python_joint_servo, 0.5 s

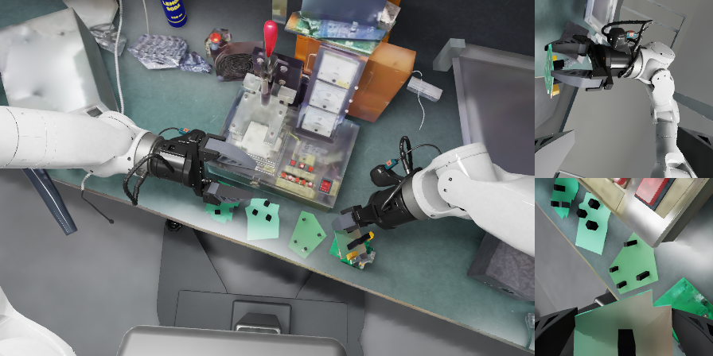R joints -5 -16 -32 -110 109 48 7, 252 -169 118, -16 57 -80, 29 -75 -59, 69. L joints -5 -51 65 -91 -143 44 -69, 294 30 252, -19 -98 2, 37 -5 93, 89. Camera 112 -17 884, 29 2 -96, 7 -100 0
right.servo_j([-0.093, -0.281, -0.564, -1.928, 1.897, 0.834, 0.129])
right.gripper.move(0.069)
left.servo_j([-0.085, -0.898, 1.129, -1.589, -2.497, 0.760, -1.212])
left.gripper.move(0.089)

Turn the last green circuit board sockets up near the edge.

right.servo_j([-0.034, -0.283, -0.638, -1.967, 1.770, 0.848, 0.083])
right.gripper.move(0.056)
left.servo_j([-0.088, -0.889, 1.133, -1.583, -2.486, 0.768, -1.221])
left.gripper.move(0.090)
